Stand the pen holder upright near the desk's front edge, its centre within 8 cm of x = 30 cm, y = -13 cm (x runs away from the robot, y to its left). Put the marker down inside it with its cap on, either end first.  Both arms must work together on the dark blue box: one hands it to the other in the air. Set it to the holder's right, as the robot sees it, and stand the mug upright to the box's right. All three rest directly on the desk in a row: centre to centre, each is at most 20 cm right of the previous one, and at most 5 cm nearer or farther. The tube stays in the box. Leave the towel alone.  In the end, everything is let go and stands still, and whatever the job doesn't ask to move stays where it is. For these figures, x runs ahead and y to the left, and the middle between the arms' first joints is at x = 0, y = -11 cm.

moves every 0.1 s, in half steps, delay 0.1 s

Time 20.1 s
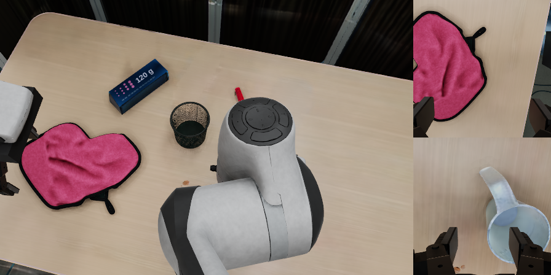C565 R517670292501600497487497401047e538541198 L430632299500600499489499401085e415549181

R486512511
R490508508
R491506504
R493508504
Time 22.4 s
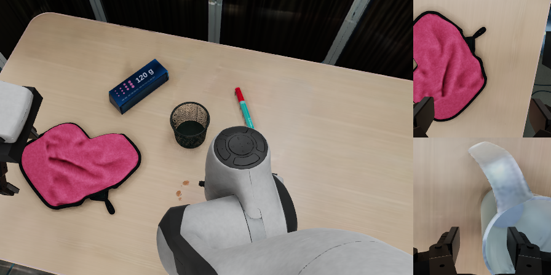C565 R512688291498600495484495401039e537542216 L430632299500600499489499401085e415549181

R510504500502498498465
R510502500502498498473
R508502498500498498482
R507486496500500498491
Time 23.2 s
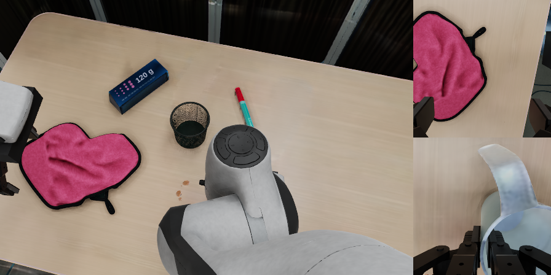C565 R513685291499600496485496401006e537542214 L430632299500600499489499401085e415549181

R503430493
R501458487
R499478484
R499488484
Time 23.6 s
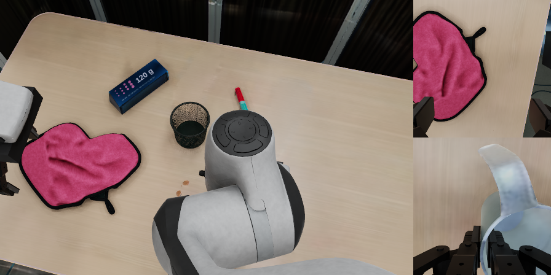C565 R513677292501600497484498401006e537541205 L430632299500600499489499401085e415549181

R499490486
R498492492
R499494494
R499496496
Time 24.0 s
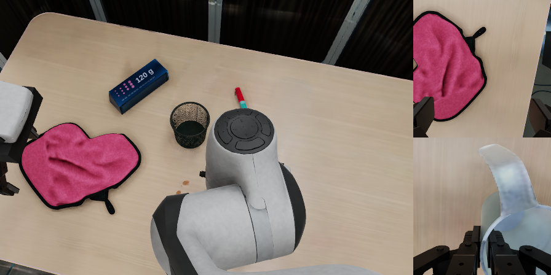C565 R513676291500600495485495401006e537541204 L430632299500600499489499401085e415549181

hold
hold
hold
hold
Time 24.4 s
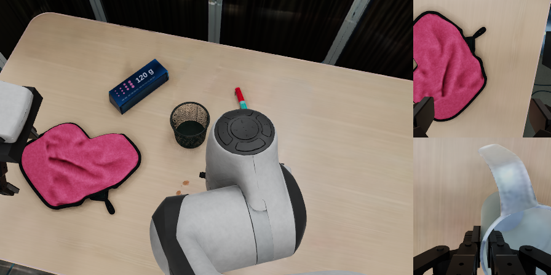C565 R513675290500600496485496401006e537541203 L430632299500600499489499401085e415549181

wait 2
R527500500 L524516515
R553502499 L549532528
R602502498 L589558552502500500490
R638500497 L623582567500498500490
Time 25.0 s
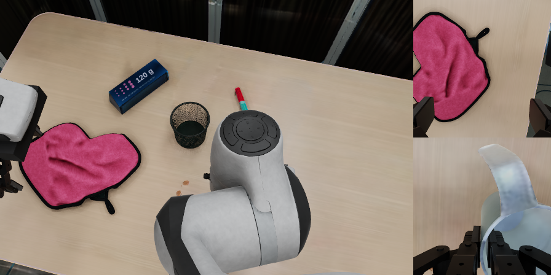C565 R516675290499600495486495401006e538541202 L433633301500600501488501401083e416548184

R665500497 L642600578498498498487
R675500495 L649606582496498499493
R674500493 L650606588495498497489
R670500492 L651604592497498497493
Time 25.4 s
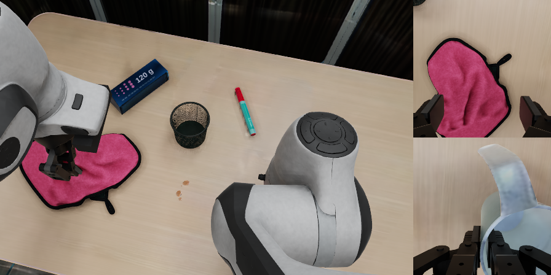C565 R538676289498600495484495401006e541540200 L451644310499600505487504401067e419543199

R650518494 L651604594497496497490
R632536496 L651604594497496497494
R594558500 L645602593498496498490
R564576504 L639600593498498500494
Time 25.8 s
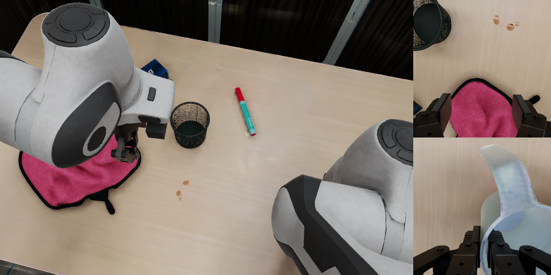C565 R560677287498600496484495401006e544540200 L472657322501600506488506401054e426541222

R536574506 L613586578498498500494
R524566509 L590570564
R519548510 L555548545
R519532512 L531528530
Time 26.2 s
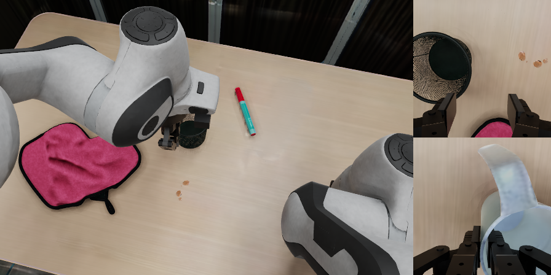C565 R564685286498600495484495401006e546541208 L488669332501600505488505401047e433545242

R519522512 L516516519
R519516512 L508510510
R519516512501496496540 L506508507
R519516512501496496540 L505510505
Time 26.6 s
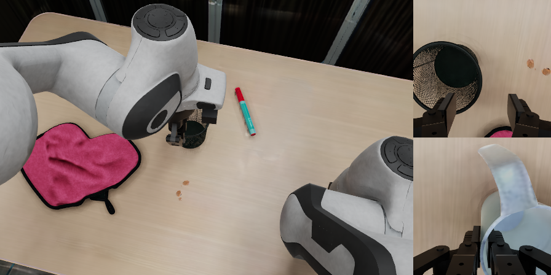C565 R564686286498600495484495401007e546541210 L489670334501600505488505401047e434546246

R519516512502498498539 L505508503
R519516512502498498531 L504506501
R519516512502498498522 L502504502
R516514509500498498514
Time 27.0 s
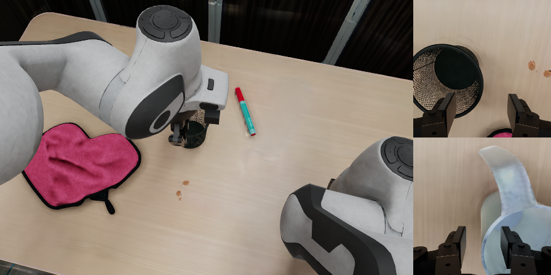C565 R564687287498600496485496401037e547541211 L490671334500600505488505401047e434547247

R514512507500500498506
R508506507
R503502505
R501498504
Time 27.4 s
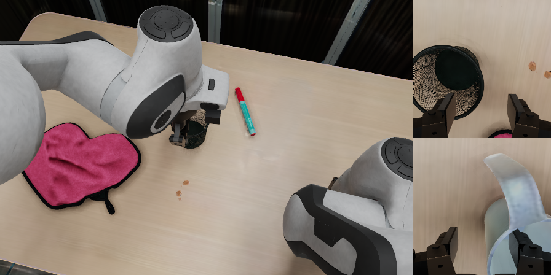C565 R566689288499600496486496401047e548542213 L491671334500600505489505401047e434547247

R498496500
R498496498
R498496498
R498496498
R498496498
R498496498
R498496498
R498496498
R498496498
R498496498
R498496498
R497498497
R497498497
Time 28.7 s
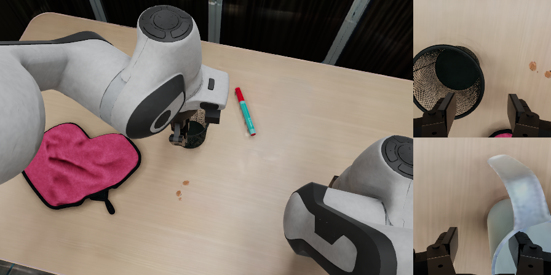C565 R566688289499600496486496401047e548542214 L490671334500600505489505401047e434547247

R497500497
R497500495
R497500495
R497500495
R497462495 L503526503504500499500
R499424496 L510554508510500500500
R500380500 L509582504508500500500
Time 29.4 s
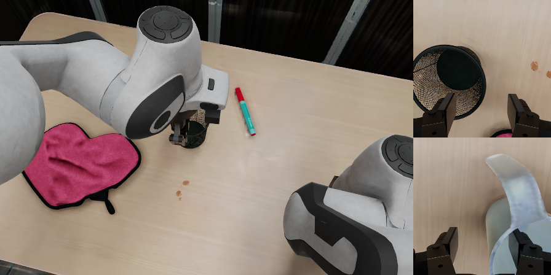C565 R566687288499600495485495401047e547541211 L491671335501600507488507401047e435548248

R501348504 L508604500
R501380506 L506594499
R501424504 L504578501
R500470500 L505548503
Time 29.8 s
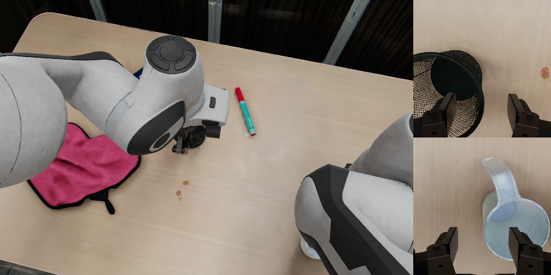C565 R566669288499600496485496401047e543540196 L491683335500600510487510401047e437550253

L505526505
R500508500 L505512505500496498460
R500508502 L505508505500496498460
R501506504 L505508505500496498460
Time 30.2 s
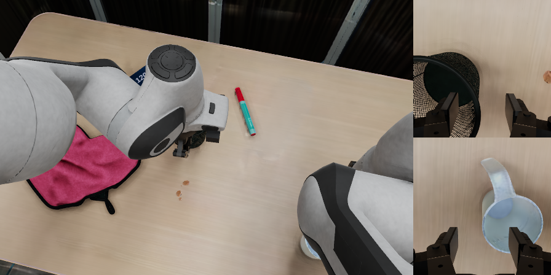C565 R566666288499600496485496401047e542541192 L491687335500600509487509401039e438552256

R501504504 L503510505500496498466
R501502506 L503510503500498500474
R502500508 L503508503500498500483
R502498508 L503492503500498500492
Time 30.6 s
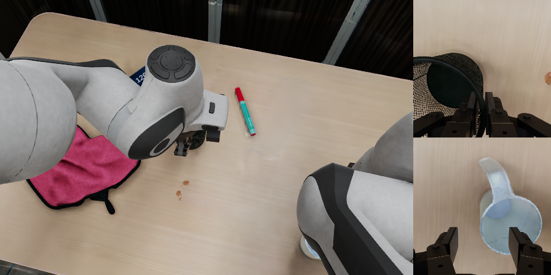C565 R566667287499600495485495401047e543541193 L491687335501600510488510401007e438552256

R502496508 L502476502498498500494
R501498506 L502442502498500500494
R501498504 L502408500498500500494
L499414496
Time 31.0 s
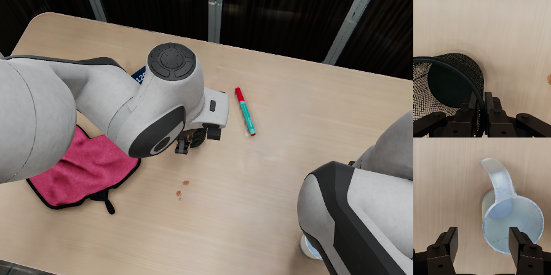C565 R566667288499600496485496401047e543540193 L492685336501599511489511401006e437552255

L500432490
L497460484
L496482482494502499494
L496492482492502500494
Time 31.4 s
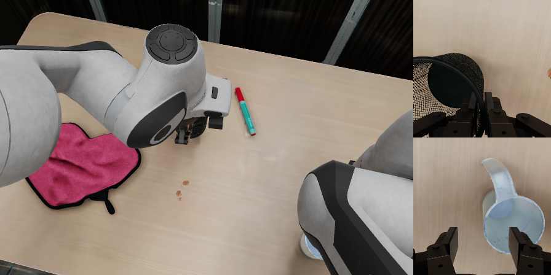C565 R566667288499600496485496401047e543540194 L492676338500599513489513401006e436549250

L496492482492502500494
L497492486
L496490493
L497490497
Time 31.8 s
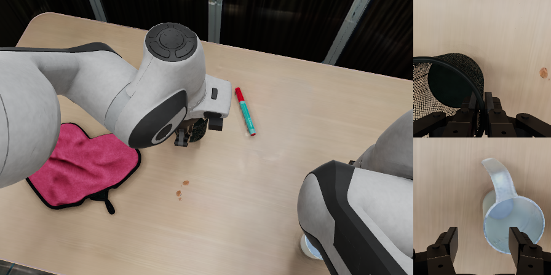C565 R566667288499600496485496401047e543540194 L492676335501600509489509401006e436549250

L498494498
hold
hold
hold
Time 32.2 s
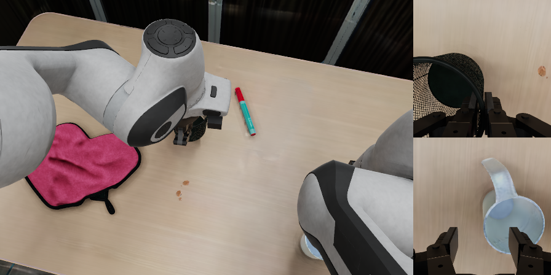C565 R566667288499600496485496401047e543540194 L492675335501600509488509401006e435548249

hold
L502502471
L504502444
L511500399
L514498364
L517494341506498499494
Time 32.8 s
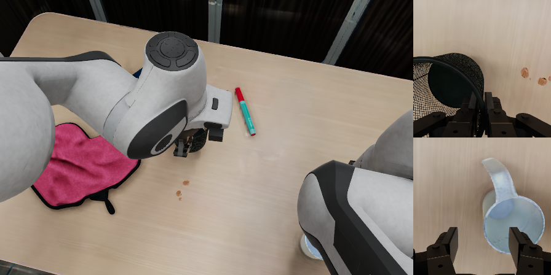C565 R566667288499600496485496401047e543540194 L492676327500600506487506401006e435547245

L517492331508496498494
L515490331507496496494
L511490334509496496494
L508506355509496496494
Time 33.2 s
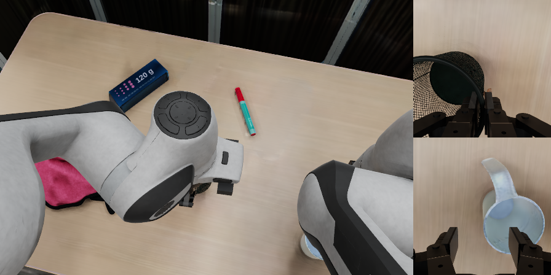C565 R566667288499600496485496401047e543540194 L496677302499600505486505401004e434543231

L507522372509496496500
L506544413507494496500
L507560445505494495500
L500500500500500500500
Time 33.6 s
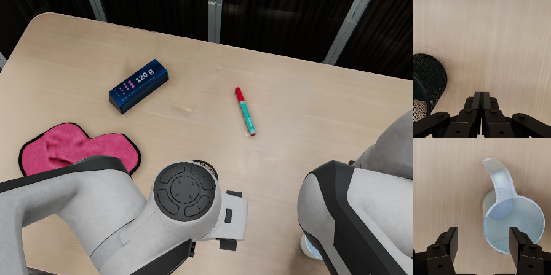C565 R566667288499600496485496401047e543540194 L496680283499600508487507401001e431541220

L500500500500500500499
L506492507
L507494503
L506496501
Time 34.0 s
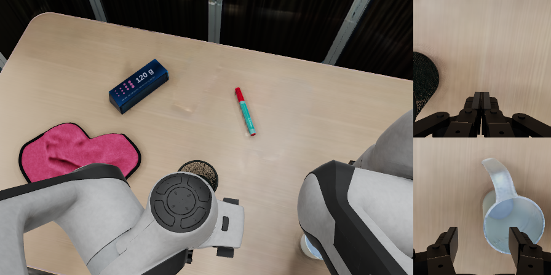C565 R566667288499600496485496401047e543540194 L495681282498600508487508401001e432541220

L506496501
L508474507500500500514
L507450513
L509408533502500498514
L513374550503500495505
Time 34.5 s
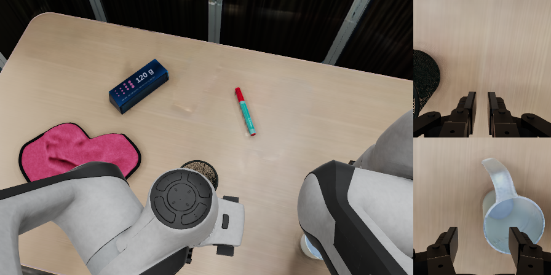C565 R566667288499600496485496401047e543540194 L495679282498600507488507401014e430541218

L515406577503502495525
L516450593505502495524
L515500577501502496526
L509536561498502498518
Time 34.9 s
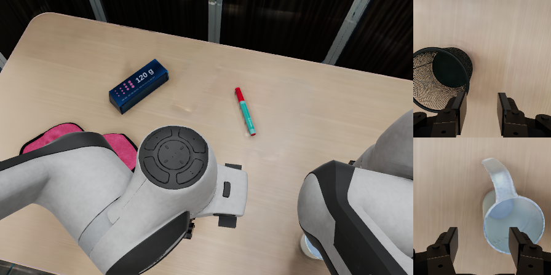C565 R566667288499600496485496401047e543540194 L496665293501599510488510401038e427541214

L512540545498502500509
L515532533
L518520527
L518512525
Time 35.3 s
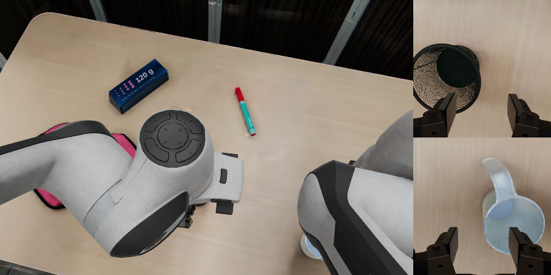C565 R566667288499600496485496401047e543540194 L495668296501600508488508401047e429541218

L516508525
L513508524
L512508520
L509508512
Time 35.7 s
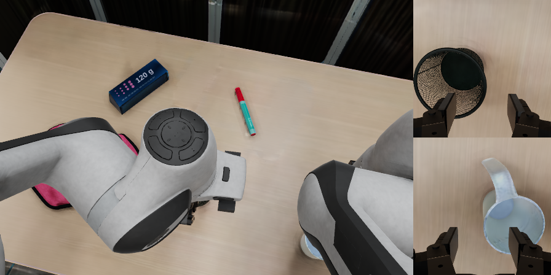C565 R566667288499600496485496401047e543540194 L496669298501600509487509401047e430541220

L505506505
hold
hold
L500496498
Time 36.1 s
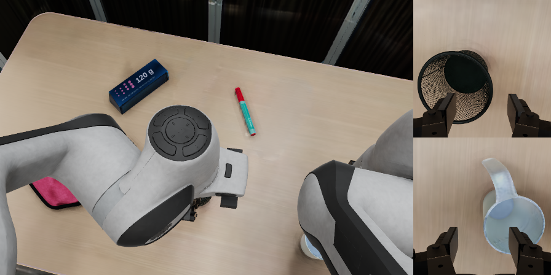C565 R566667288499600496485496401047e543540194 L497670299501600509487509401047e431541223

L500496498
L500496498
L499496496
L499496496
L499496496
L497496497
L498496498
L496496499
L496498499
L495498497
